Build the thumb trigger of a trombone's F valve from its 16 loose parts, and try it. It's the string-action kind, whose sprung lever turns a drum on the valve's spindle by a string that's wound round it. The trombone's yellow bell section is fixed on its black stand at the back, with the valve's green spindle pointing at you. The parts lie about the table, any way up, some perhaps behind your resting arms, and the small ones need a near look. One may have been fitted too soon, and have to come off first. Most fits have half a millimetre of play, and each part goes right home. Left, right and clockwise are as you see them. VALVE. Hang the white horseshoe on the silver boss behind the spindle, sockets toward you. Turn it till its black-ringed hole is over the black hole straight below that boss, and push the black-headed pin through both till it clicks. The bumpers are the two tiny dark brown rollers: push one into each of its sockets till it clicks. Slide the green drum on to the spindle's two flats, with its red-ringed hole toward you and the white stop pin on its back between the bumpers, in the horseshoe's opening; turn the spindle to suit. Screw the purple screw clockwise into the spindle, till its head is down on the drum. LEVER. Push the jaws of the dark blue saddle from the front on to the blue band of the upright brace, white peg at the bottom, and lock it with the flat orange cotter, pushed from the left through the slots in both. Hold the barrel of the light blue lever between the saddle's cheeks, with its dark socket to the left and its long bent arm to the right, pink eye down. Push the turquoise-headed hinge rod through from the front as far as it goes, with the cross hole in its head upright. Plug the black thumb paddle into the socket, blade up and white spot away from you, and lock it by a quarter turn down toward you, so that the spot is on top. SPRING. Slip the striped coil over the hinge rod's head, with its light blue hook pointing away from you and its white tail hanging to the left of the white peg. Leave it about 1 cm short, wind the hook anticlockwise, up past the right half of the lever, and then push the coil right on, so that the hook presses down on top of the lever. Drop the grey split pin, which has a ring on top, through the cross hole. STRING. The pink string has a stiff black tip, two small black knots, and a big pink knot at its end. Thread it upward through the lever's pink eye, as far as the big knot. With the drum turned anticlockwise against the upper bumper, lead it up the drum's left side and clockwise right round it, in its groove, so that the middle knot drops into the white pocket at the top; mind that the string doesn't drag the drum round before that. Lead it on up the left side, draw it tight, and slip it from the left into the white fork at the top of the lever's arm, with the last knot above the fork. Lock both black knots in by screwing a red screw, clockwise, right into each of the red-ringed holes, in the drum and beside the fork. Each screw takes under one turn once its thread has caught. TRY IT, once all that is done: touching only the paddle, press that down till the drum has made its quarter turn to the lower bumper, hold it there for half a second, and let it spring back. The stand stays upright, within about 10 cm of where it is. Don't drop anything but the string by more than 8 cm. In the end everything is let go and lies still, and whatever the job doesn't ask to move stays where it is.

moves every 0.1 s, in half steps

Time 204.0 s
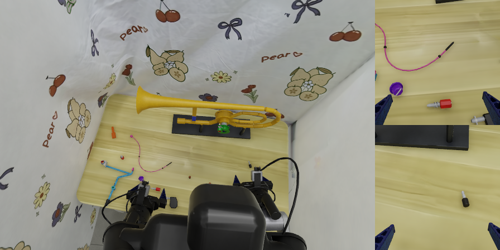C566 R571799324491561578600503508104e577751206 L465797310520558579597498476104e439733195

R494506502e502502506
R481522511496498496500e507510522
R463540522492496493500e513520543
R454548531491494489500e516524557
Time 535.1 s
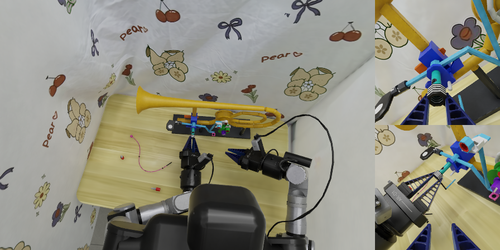C566 R544768342417530547556546569025e596754247 L509780363508500600576565494020e448758269

L501498510e499494520
L503498510
L501500508
L501500508
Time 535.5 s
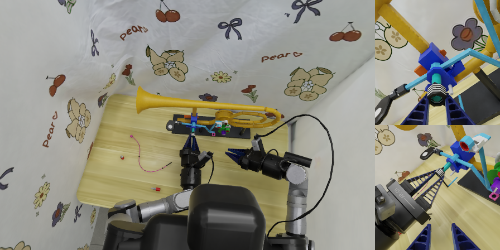C566 R544768342417530547556546569025e596754247 L509780365508500600576565494020e448757272

L501500510
L501500510
L501500510
L501500512e503492518
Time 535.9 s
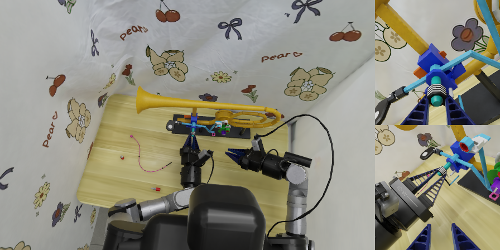C566 R544768342417530547556546569025e596754247 L509780367508500600576565494020e448757273

L501500510e501492518
L502498506
L500500504
hold
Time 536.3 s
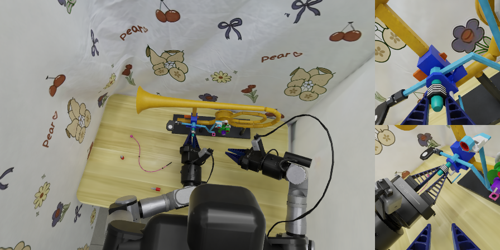C566 R544768342417530547556546569025e596754247 L509780368508500600576565494020e448756275

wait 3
L500500502499500484490
L500500502498500466490
L498502500498500464490
L498500498498502464490
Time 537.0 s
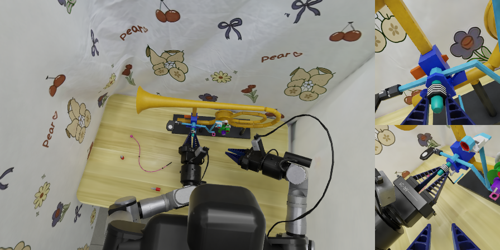C566 R544768342417530547556546569025e596754247 L509780369508500600589546493020e448756275

L498500498498502464490
L500500500498500464490
L500500500498500462490
L500500500498502462490e492498504
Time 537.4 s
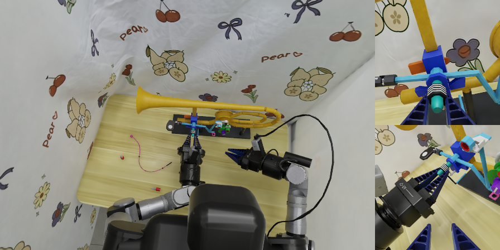C566 R544768342417530547556546569025e596754247 L509780369509499600598518491020e447757273

L498500500496502464490e490496505
L500500498496500464490
L500500498496500464490
L500500498498500464490
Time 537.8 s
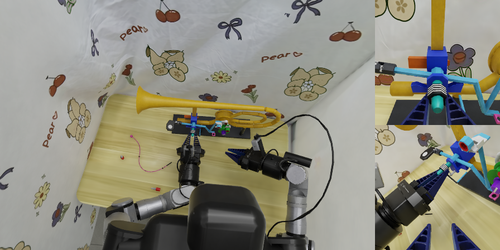C566 R544768342417530547556546569025e596754247 L509780369509499600599490491020e446756273

L500500500498500462490
L500500500496502464490
L498500500496502464490
L498500498498500464490
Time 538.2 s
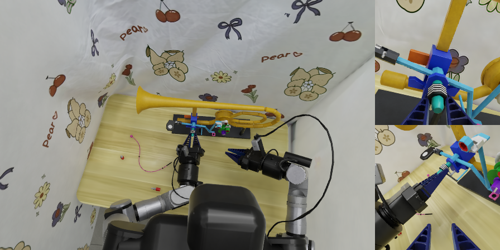C566 R544768342417530547556546569025e596754247 L510780369510499599592462490020e445757272

L498500498498500464490
L500500500496500464490e494498504
L498500500496500464490e494496504
L498500500496502464490
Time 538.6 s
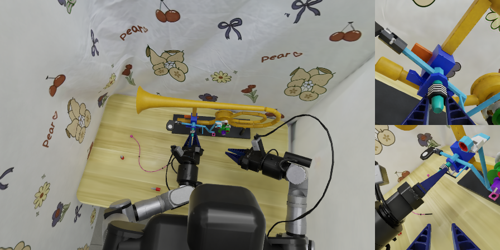C566 R544768342417530547556546569025e596754247 L510780369511499599578438491020e444757272

L498500498496502464490
L498500498496500462490
L498500498499500480490
hold
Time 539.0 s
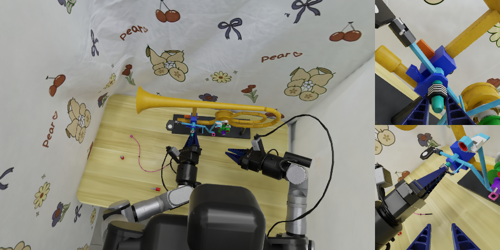C566 R544768342417530547556546569025e596754247 L510780369511499599564424492020e444757271

hold
hold
L500502504
L501502508
L499500512
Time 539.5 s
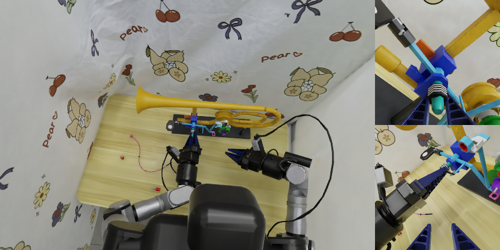C566 R544768342417530547556546569025e596754247 L510780369511499599564424492020e444757272

L499500512
L499500512
L499500512
L499500510
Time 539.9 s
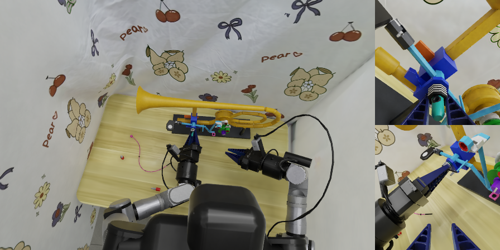C566 R544768342417530547556546569025e596754247 L510780371511499599564424491020e445756273

L499500510
L499500508
L498500504
L500500500
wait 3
L500500500501500512490
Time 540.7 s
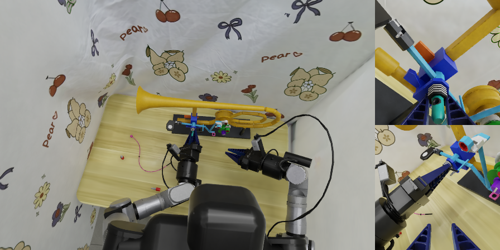C566 R544768342417530547556546569025e596754247 L510780371511499599566425492020e445756273

L500500500502500524490
L500500500501500514514
L500500500500500502509
L500500500500500502506
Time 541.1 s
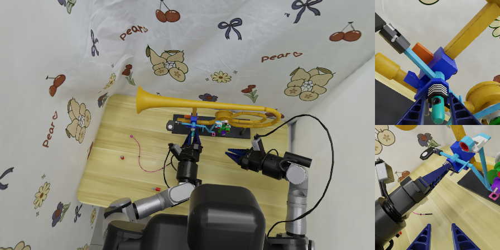C566 R544768342417530547556546569025e596754247 L510780371511499599572431491028e445756273

hold
hold
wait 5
L499500482
L496500468
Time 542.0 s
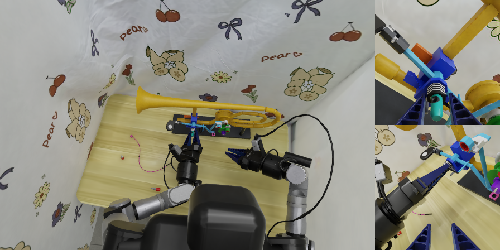C566 R544768342417530547556546569025e596754247 L510779369511499599572431491028e444756272

L496504466
L497504480
L499502484
L497502482
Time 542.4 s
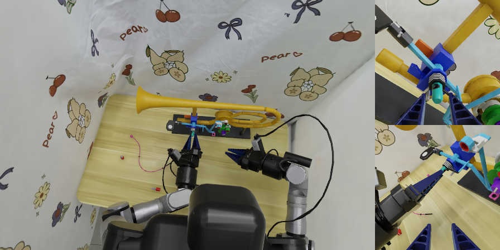C566 R544768342417530547556546569025e596754247 L509780365511499599572431491028e442757270

L499502482
L499502486
L497502488
L497502488
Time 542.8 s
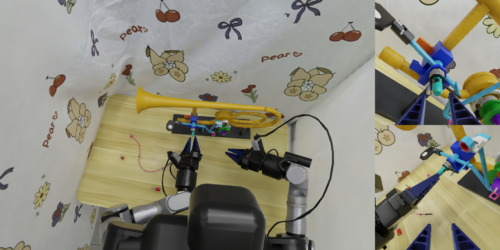C566 R544768342417530547556546569025e596754247 L509780362511499599572431491028e442757268

L497502488
L499502488
L499502490
L500502496
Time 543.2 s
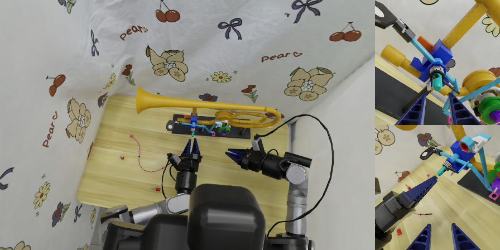C566 R544768342417530547556546569025e596754247 L509780360511499599572431491028e441757267

hold
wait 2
L501500508
L501500514
L501496516
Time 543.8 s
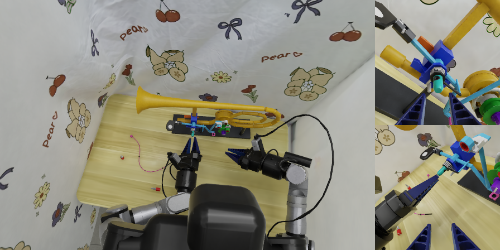C566 R544768342417530547556546569025e596754247 L509780362511499599572432491028e441757268

L501498510
L501498510
L503498512
L503498512
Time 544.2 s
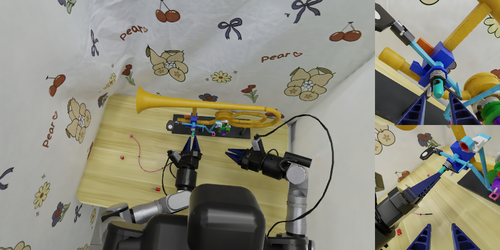C566 R544768342417530547556546569025e596754247 L509780364511499599572432491028e442757269

L503498512
L501498512
L501496508
hold
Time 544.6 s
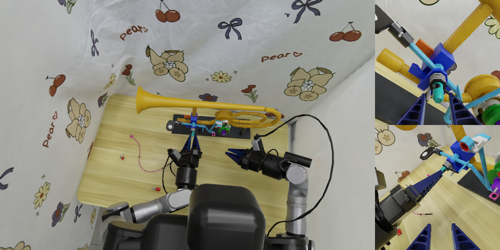C566 R544768342417530547556546569025e596754247 L509780365511499599572432491028e442757270

L502498502500500498471
L502498502500500498471
L500498502500500500486
L500500502500500500489
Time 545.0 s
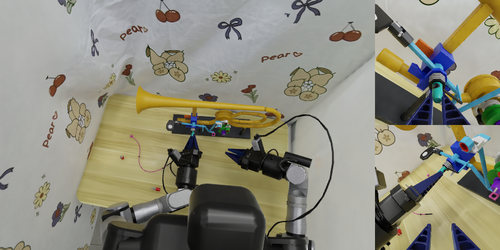C566 R544768342417530547556546569025e596754247 L509780365511499599572431491012e443757270

L500500502500500500489
L500500502500500500489
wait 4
L500500502505500542490
L500500502509498586490
L500498500508498596490
L500498500508498596490
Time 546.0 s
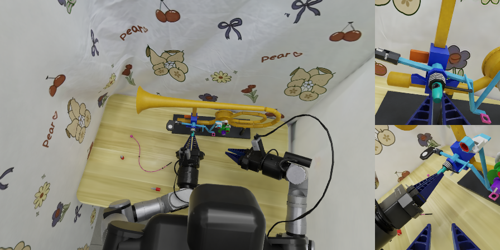C566 R544768342417530547556546569025e596754247 L509780365510500599599486490012e444756272

L500498500510498594490
L502500500510498596490
L502500500505500552514
L502498500501500510508
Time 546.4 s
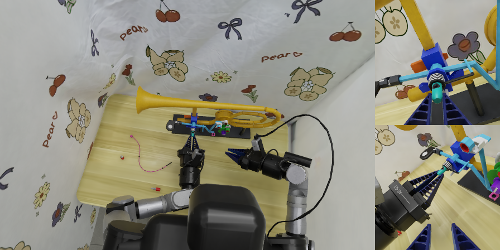C566 R544768342417530547556546569025e596754247 L509780365509500600593536491017e445756275

L500500500500500502505
hold
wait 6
L496498472
L493498446500502498500
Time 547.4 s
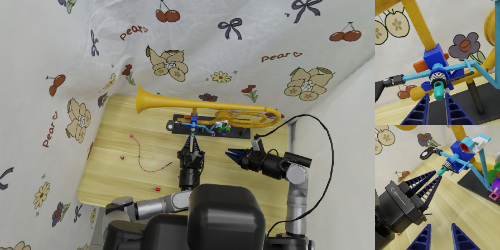C566 R544768342417530547556546569025e596754247 L508779362509500600593537492020e443755274

L469500446494508496500
L447494459492514495500
L448492467494514494500
L450492467494516494500
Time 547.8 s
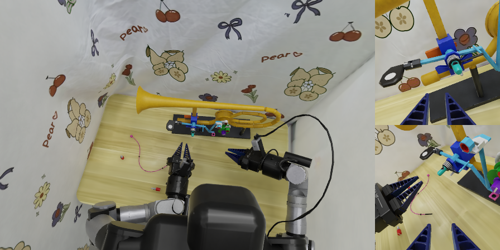C566 R544768342417530547556546569025e596754247 L498778354518503598593533482020e427751269

L444490467494518494500
L444490471494516496500
L469494480496510498500
L475496484496508498500
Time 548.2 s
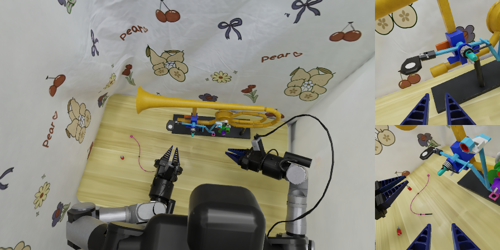C566 R544768342417530547556546569025e596754247 L489776349528506596591530472020e412742267

L473496482496508496500
L471496484496508498500
L479498487496508498500
L483498489
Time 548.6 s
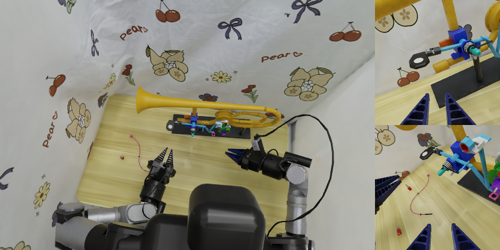C566 R544768342417530547556546569025e596754247 L483775347532507594590528467020e406735266

L487500491498504498500
L490500493
L490500493498504500500
L494500492
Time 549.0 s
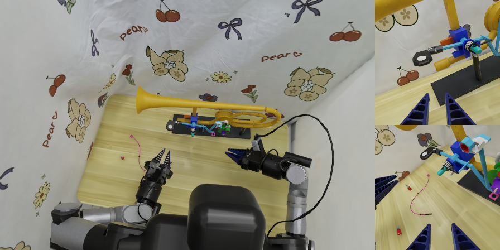C566 R544768342417530547556546569025e596754247 L481774345535508593590527464020e403732265

L492500493
L492500493498504498500
L494502494
L498502496
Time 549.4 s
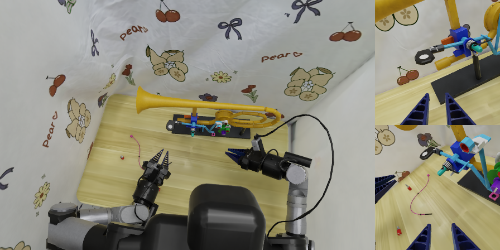C566 R544768342417530547556546569025e596754247 L480774345536508593589526463020e401730265

L502502496
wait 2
R494502498e498500502
R475508492498492496500e499500508
R448516477494482492500e497498520
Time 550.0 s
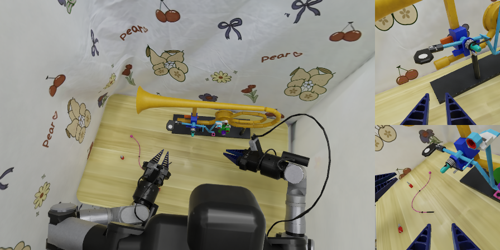C566 R540769341416533543554546570025e595754249 L480774344536509593589525463020e401730265

R426520467491474489500e496498528
R411528452491468483500e494496534
R404534438491464479500e494494538
R407542426488462473500e493492545
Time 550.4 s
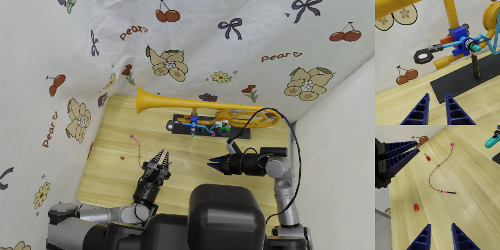C566 R522776330414547520543546578025e594753256 L480774344536509593589525463020e401730265

R416550415490458467500e491490549
R430556406492456462500e491486551
R452562405493458458500e491484551
R474566407497460454500e489482549
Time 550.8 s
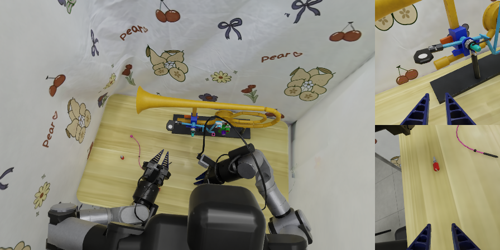C566 R510789311430571492531540586025e592750267 L480774344536509593589525463020e401730265

R497568414503462450500e489480549
R517564423507466449500e491480547
R536560436509468449500e491478543
R551556451513472451500e491478541
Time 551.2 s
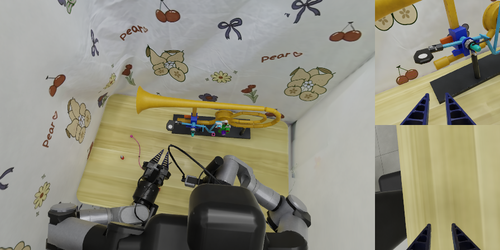C566 R515802296465592484523525594025e590746276 L480774344536509593589525463020e401730265

R560546466515476455500e492478537
R565538478515478457500e492478533
R561530488518480463500e492480531
R556520494516484469500e496482524
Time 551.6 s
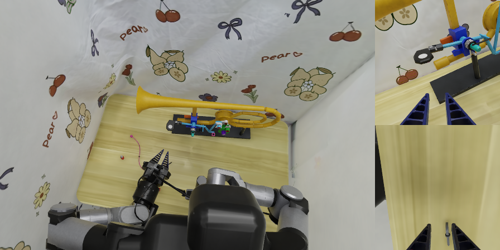C566 R528810292495600493514508599025e589742282 L480774344536509593589525463020e401730265

R548514501512488475500e495486518
R536508504511492481500e497490514
R522504503507494490500e499494508
R508502499e500498502
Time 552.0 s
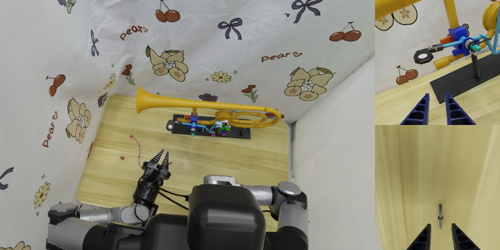C566 R534812293507600499509500600025e588740285 L480774344536509593589525463020e401730265

hold
hold
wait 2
R502514500500500500494
R502526500500500500494
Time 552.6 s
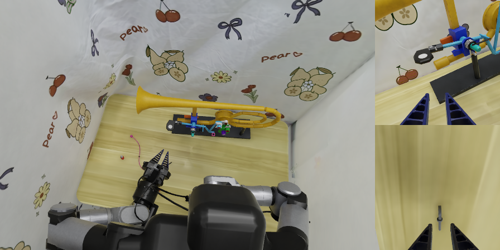C566 R534813293507600500508499600021e589740285 L480774344536509593589525463020e401730265

R504528498e503486514
R504522498e501478522
R506516506
R504516502
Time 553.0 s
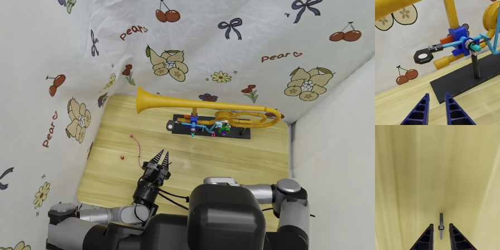C566 R535818293507600500508500600020e589737287 L480774344536509593589525463020e401730265

R502510500
R500510498e497486514
R500512500e497482518
R504512504
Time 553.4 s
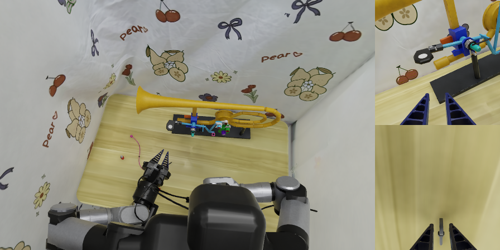C566 R535820293507600500508500600020e589736289 L480774344536509593589525463020e401730265

R502512500
R500508500
hold
R498500498498500500481
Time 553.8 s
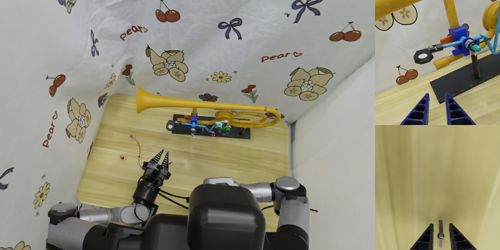C566 R535821293507600500509500600013e588736289 L480774344536509593589525463020e401730265

R498500500498500500481
R498500500500502500495
hold
hold
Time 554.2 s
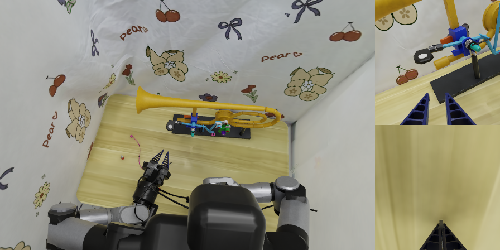C566 R535821293507600499509500600004e589736289 L480774344536509593589525463020e401730265

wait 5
R500470504
R498440506502502502497
R490426533509506511497
R485428547511510519497e537448522
